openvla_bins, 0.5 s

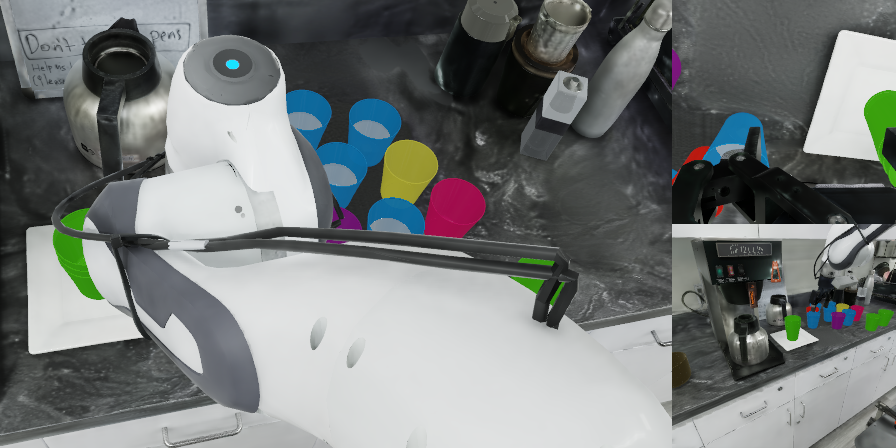R -154 16 803, -24 37 90, -91 25 -34, 88. Camera 854, 15 -53 -83

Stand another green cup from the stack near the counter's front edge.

70 120 119 128 128 128 255
